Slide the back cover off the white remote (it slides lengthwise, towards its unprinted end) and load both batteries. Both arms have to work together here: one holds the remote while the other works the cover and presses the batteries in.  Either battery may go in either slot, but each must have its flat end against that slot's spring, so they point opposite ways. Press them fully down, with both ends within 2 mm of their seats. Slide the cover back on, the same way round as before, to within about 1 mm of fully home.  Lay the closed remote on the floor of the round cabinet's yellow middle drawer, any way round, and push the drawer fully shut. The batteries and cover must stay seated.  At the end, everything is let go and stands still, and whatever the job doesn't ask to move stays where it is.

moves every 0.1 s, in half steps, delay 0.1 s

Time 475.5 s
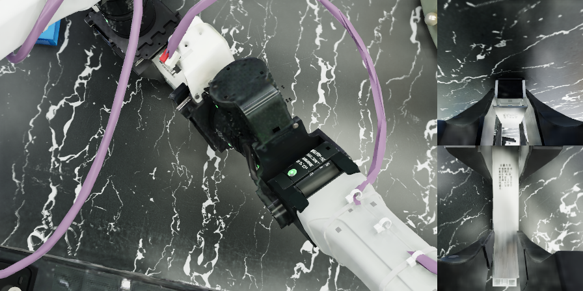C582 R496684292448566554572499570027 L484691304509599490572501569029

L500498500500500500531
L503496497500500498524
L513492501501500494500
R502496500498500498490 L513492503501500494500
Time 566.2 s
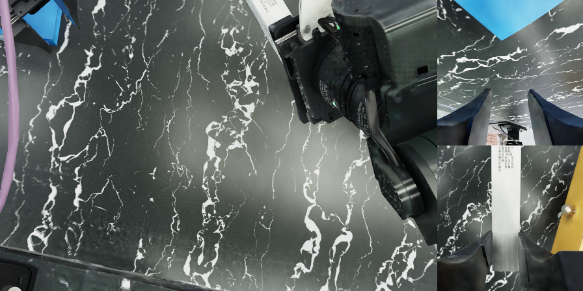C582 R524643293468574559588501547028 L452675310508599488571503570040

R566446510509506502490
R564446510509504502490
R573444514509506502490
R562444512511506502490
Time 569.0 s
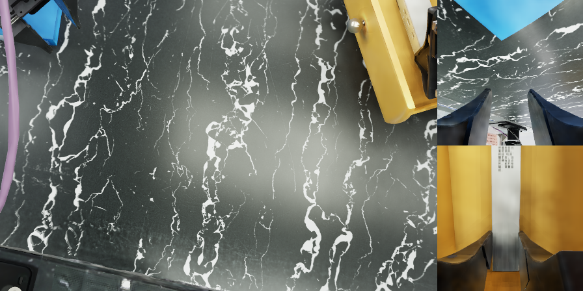C582 R562662302481572566596500527028 L452675310508599488571503570040

R495504505
R495502503
R494502501
R494502501
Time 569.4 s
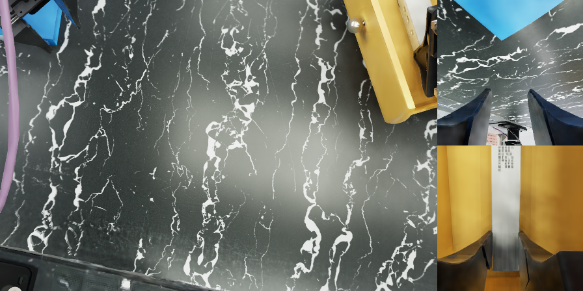C582 R562663303481571567596500527028 L452675310508599488571503570040

R496502499
R496502499
R496500499
hold
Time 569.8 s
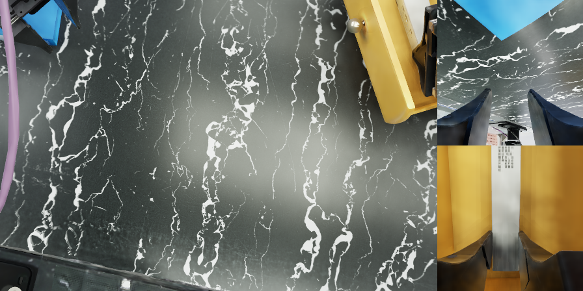C582 R562663303481571568596499527028 L452675310508599488571503570040

hold
hold
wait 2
R500502498498500502514
R500502498498500502511
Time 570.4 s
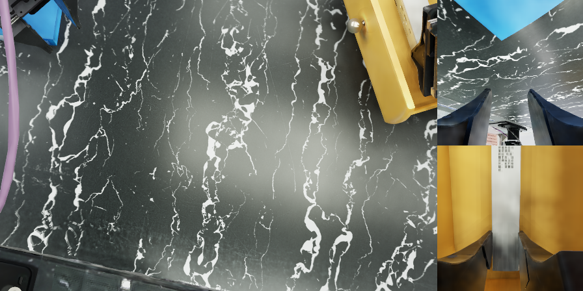C582 R562663303481571568596499527028 L452675310508599488571503570040

R502502498498500502510
hold
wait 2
R500486498
R500470500500500500500
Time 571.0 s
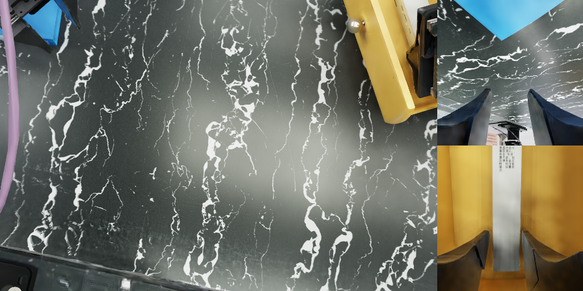C582 R561663303481571567596500528039 L452675310508599488571503570040

R500438500
R501404506
R502370510508500498500
R503360503506500499500
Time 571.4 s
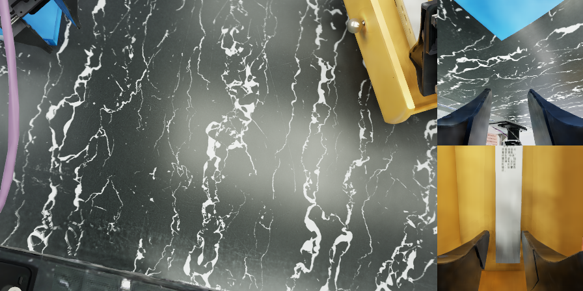C582 R561655304481572567596500528039 L452675310508599488571503570040

R500398492
R501438485
R502476481
R501484485
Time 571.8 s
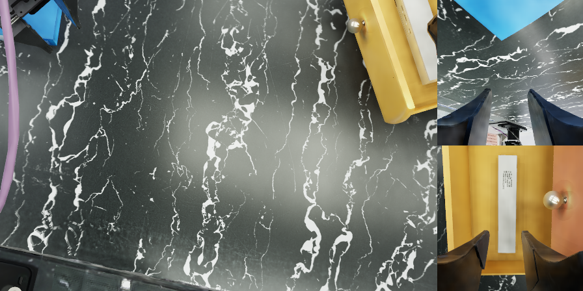C582 R561645304481572567596500528039 L452675310508599488571503570040

R503478493
R502474498
R502472500508500498500
R502472502508500498500
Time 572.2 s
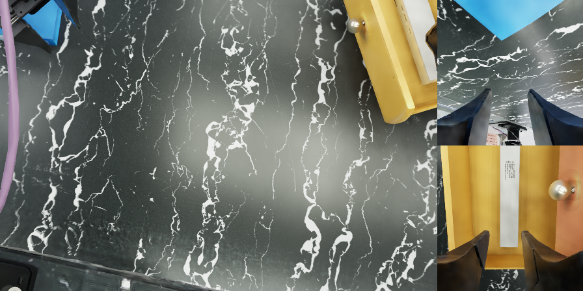C582 R561646303481574565596501527039 L452675310508599488571503570040

R501474504508500498500
R501482504
R503494503
R502504502
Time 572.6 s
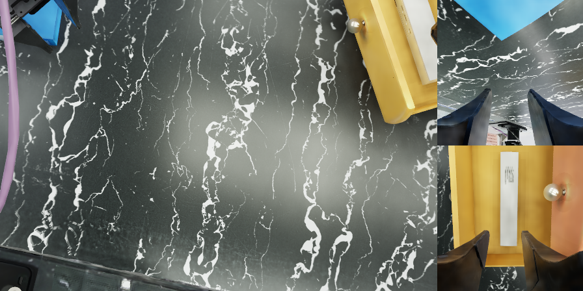C582 R561642303481571568596499528039 L452675310508599488571503570040

R502506502
R502506500
R502506502
R502506500
R502506500
R500506500
R500506500
R500506500
R500504500
R500506500
R500506500
R500506500
R500504500
R487504489500510500500
R474502477502520500500
R463500465504530501500
R454488461509534502500
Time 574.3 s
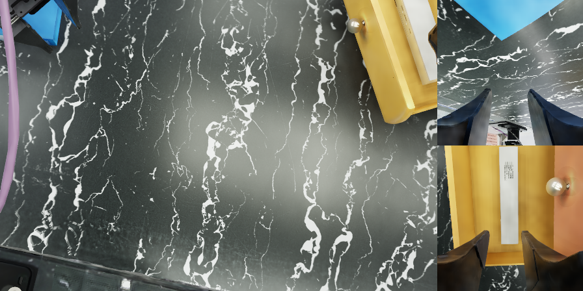C582 R560644301484573567597499524039 L452675310508599488571503570040

R459474466515540501500
R467476471515544501500
R471482474513546501500
R474488477511548502500
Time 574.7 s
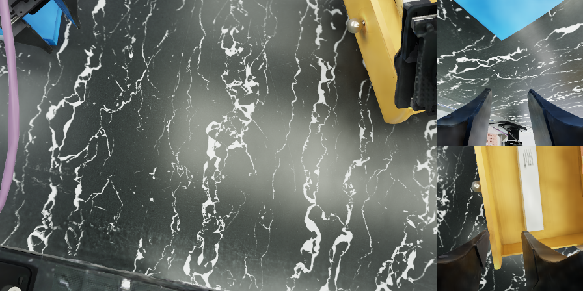C582 R551642295493571570599497512039 L452675310508599488571503570040

R478488484511550502500
R481490488511550502500
R484492493509550502500
R486492501508550500500
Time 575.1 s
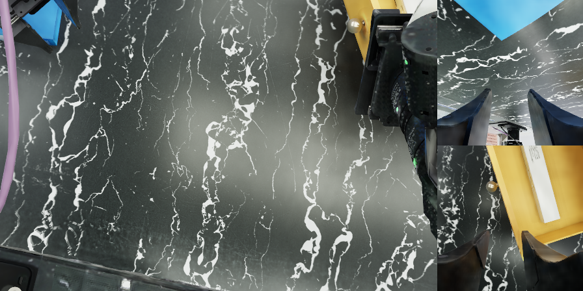C582 R544641292505568573600497496039 L452675310508599488571503570040

R487490515508550498500
R486486528508550498500
R488484536510548498500
R490484539510548498500
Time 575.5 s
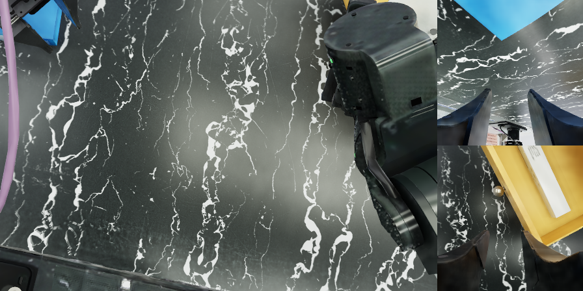C582 R539641295519566572597497478039 L452675310508599488571503570040

R492490539510548498500
R494494536509546496500
R496502530509546496500
R501508522509546494500
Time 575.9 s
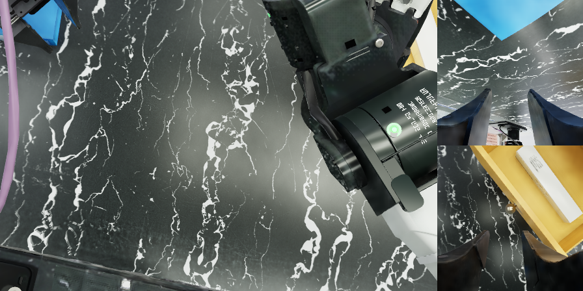C582 R535641303533564569591498459039 L452675310508599488571503570040

R504516518509546494500
R507522513509546494500
R510530506509544494500
R513534501508544492500
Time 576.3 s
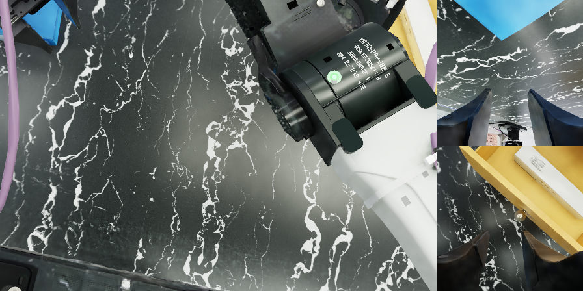C582 R534645306544563564583499445039 L452675310508599488571503570040

R514538497510544491500
R515540495510544491500
R517544492510542491500
R519542492512542489500
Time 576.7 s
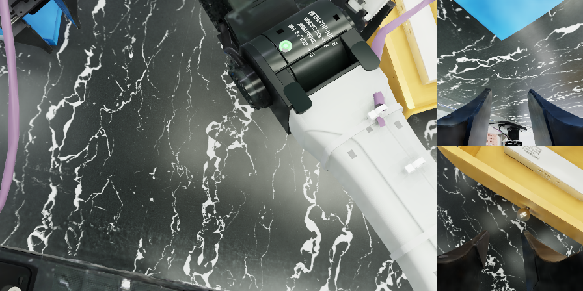C582 R533655307556562555570499429039 L452675310508599488571503570040

R530526495512534489500
R543512500510526490500
R559494505511516487500
R572488508511510483500
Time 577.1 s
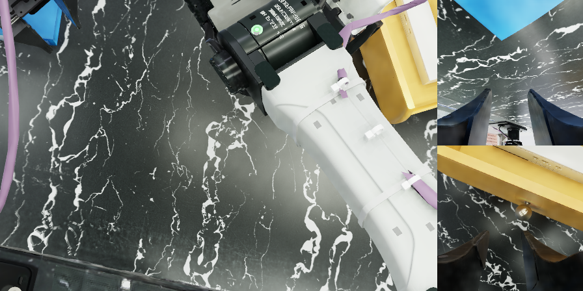C582 R534660307562561550562501422039 L452675310508599488571503570040

R595488513513508477500
R605472521520506471500
R587458521523502474500
R590452527526502470500
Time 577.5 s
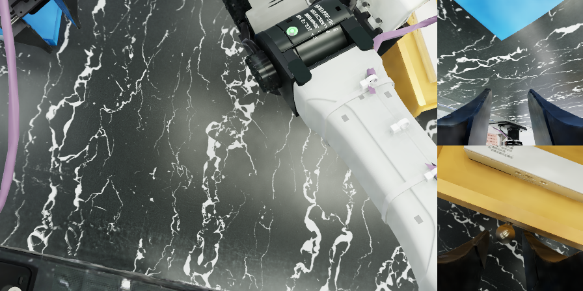C582 R546664309567556549560499420039 L452675310508599488571503570040

R593454528525502468500
R583458524523502468500
R583458524519504473500
R575456524518504480500
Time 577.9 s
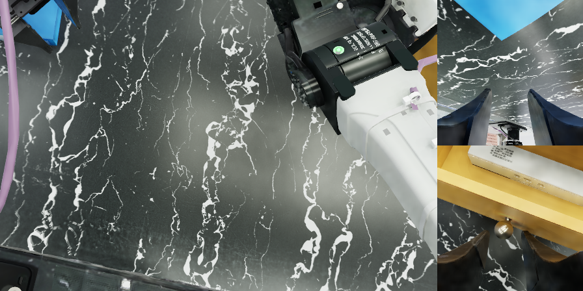C582 R556664311570547553561499421039 L452675310508599488571503570040

R570458521514504482500
R565460514513506485500
R549460509511506487500
R540464505510506490500
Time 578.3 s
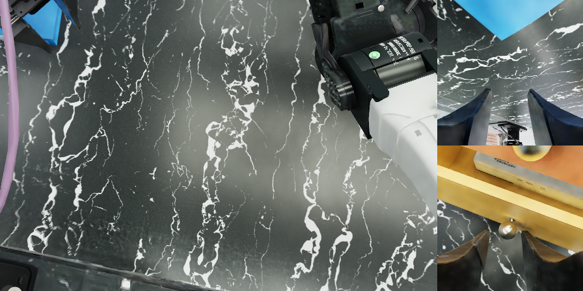C582 R564663315572542555561499421039 L452675310508599488571503570040

R537468502508506490500
R536470498506506492500
R538472497506506492500
R536472496505506493500
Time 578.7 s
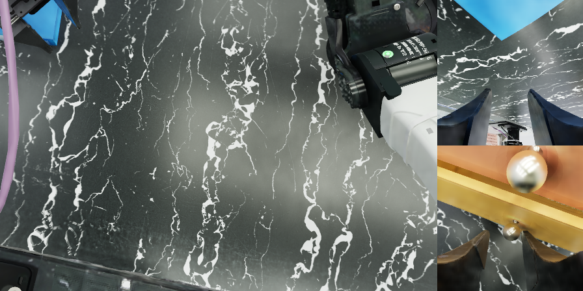C582 R567662316573540556561499421039 L452675310508599488571503570040

R536474496505504495500
R530476495505504495500
R523478495505504495500
R519478494505504495500
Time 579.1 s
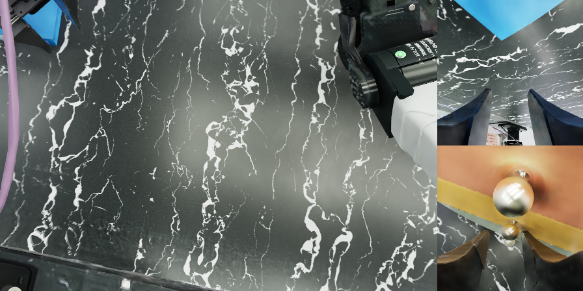C582 R569661317573539556561499421039 L452675310508599488571503570040

R519478494505506497500
R519478494505506497500
R519478494505506497500
R519478494505506497500
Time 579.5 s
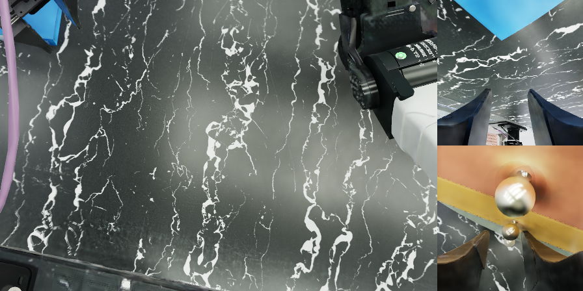C582 R569661317573539556561499421039 L452675310508599488571503570040

R517480494503506497500
R517486494503506495500
R513492495501506496500
R509496496
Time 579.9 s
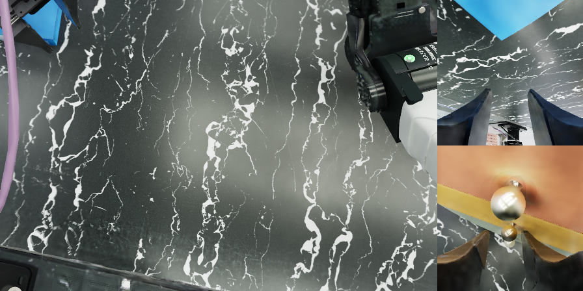C582 R571659317573538556560501420039 L452675310508599488571503570040

R505498497
R503498497
hold
hold
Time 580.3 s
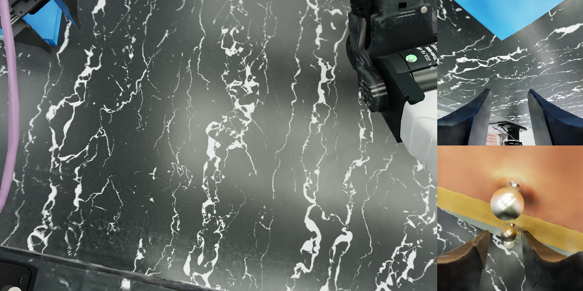C582 R572658316575537555559500419039 L452675310508599488571503570040

hold
hold
R498504500
R498504500
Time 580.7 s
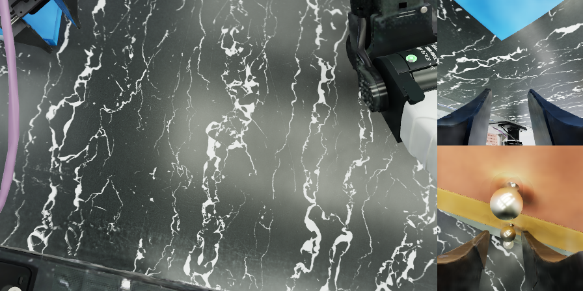C582 R572658316575536555559500419039 L452675310508599488571503570040

R498504500
R498504500
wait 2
R497502503
R497502503
R497502503
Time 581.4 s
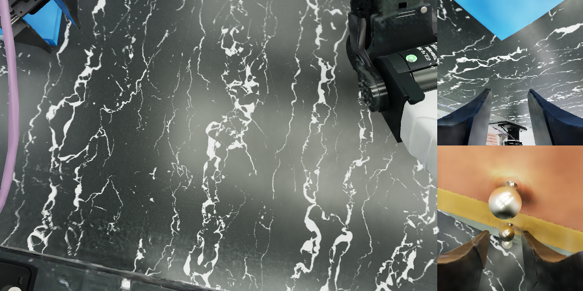C582 R572658316576536554559499419039 L452675310508599488571503570040

R470502496
R448502489
R442502489
R429474485
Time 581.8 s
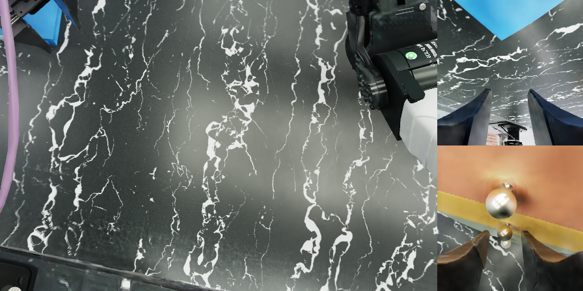C582 R571657315577535553557500418039 L452675310508599488571503570040

R426446482497496503500
R445454484
R463476484
R483516481490498500500
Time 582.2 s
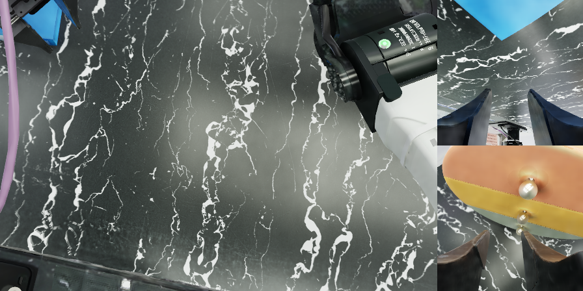C582 R562647315576534555558503418039 L452675310508599488571503570040

R486526485490496500500
R486522491494496501500
R485520495494494501500
R487520495494496501500
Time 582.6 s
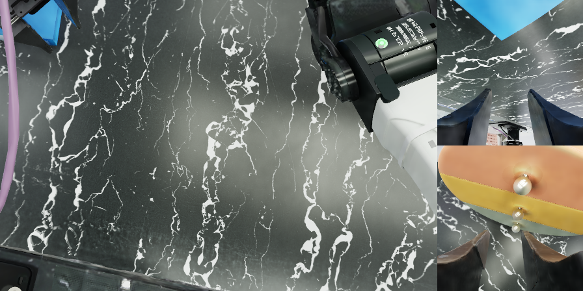C582 R562647313577535554557501418039 L452675310508599488571503570040

R487518495494496501500
R489518496496496501500
R493516497
R496512501
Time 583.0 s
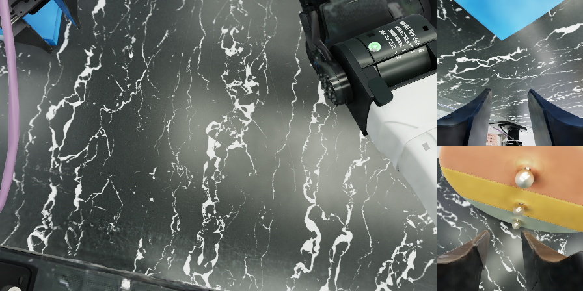C582 R561648313576535554558500419039 L452675310508599488571503570040

R497504505
R495500507
R495498507
R497498507
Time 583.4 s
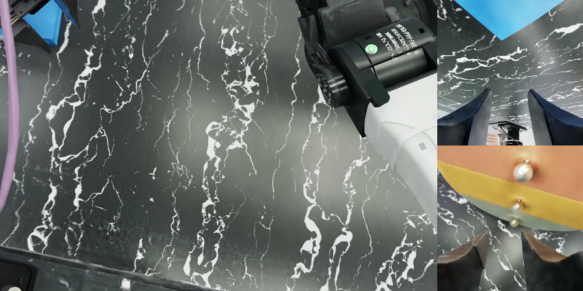C582 R561650312576536554558499419039 L452675310508599488571503570040

R497498505
R499498504
hold
hold
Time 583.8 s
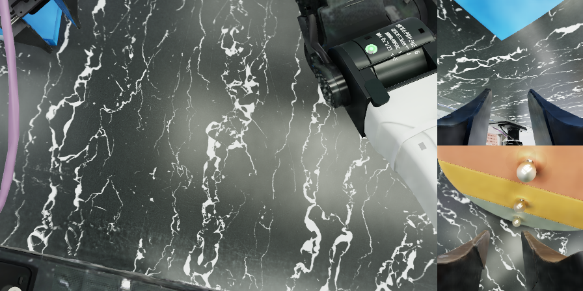C582 R561650313576536555559500419039 L452675310508599488571503570040

hold
hold
hold
hold
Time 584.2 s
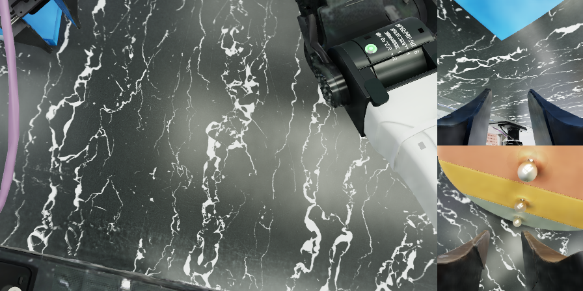C582 R561650313575536555559500419039 L452675310508599488571503570040

hold
hold
hold
hold
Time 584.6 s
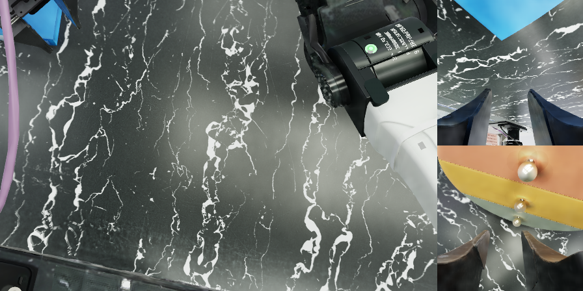C582 R561650313575536555559500419039 L452675310508599488571503570040

hold
hold
hold
hold
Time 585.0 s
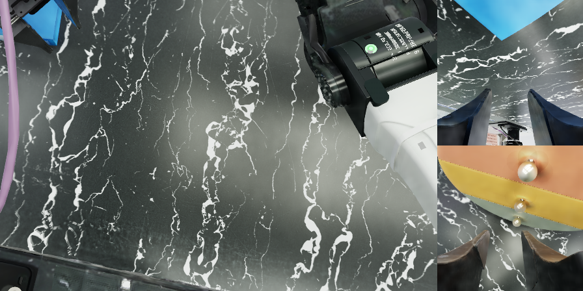C582 R561650313575536555559500419039 L452675310508599488571503570040

done
